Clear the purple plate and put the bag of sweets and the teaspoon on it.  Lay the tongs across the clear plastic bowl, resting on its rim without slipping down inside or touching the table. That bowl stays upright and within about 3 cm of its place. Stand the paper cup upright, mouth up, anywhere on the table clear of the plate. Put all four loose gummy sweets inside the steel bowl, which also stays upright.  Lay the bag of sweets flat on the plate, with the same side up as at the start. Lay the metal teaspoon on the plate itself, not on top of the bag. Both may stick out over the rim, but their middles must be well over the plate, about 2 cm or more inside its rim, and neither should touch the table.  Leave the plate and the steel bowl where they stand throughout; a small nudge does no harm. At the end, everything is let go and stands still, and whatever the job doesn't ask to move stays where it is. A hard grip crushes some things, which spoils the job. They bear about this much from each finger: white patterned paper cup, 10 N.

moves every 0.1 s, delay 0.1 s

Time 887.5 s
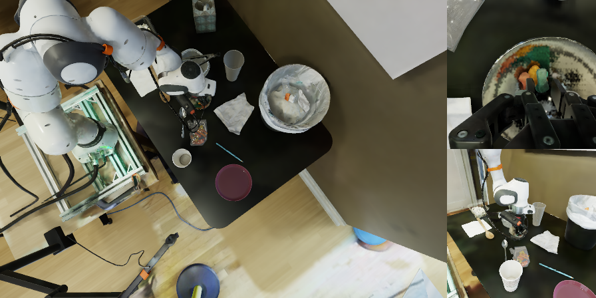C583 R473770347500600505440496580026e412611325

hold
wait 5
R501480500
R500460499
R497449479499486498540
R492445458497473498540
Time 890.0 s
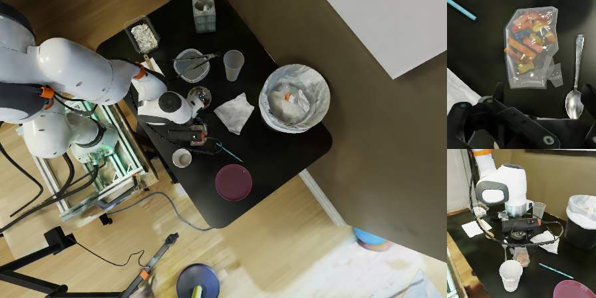C583 R468751309510599503401509505088e398594301

hold
hold
hold
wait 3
R503510507499500502500
R505520514499499503500
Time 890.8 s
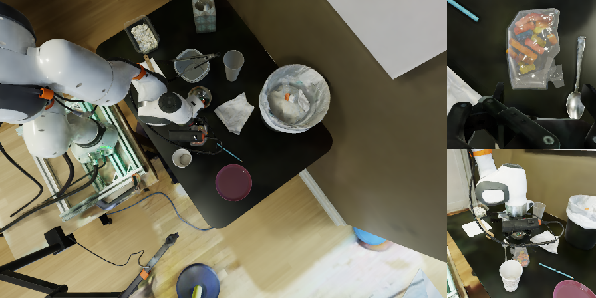C583 R469751309510599503401510504088e399595301

R508530520499499504500
R512539525499500505500
R514542522499501506500
R514543518499501505500
R512541512499502505500
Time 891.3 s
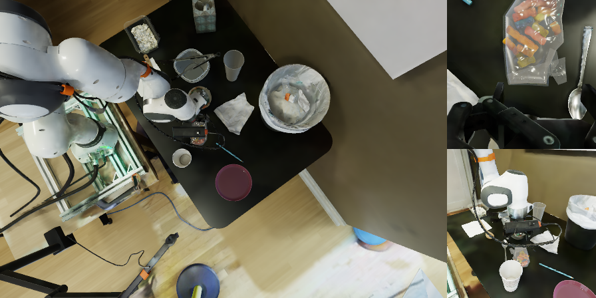C583 R469758314506600503400506501088e405599303

R509539507499502505500
R508537505499503504500
R507536504499503504500
R507534504499503503500
R507531504499503503500
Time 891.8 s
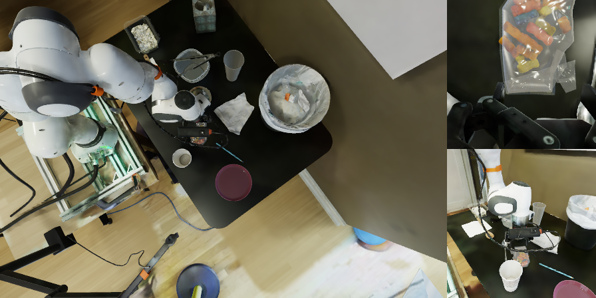C583 R470768316501600502400501500088e414606306

R507528504500503503500
R507525504500503502500
R507520503
R506516503
R506513503
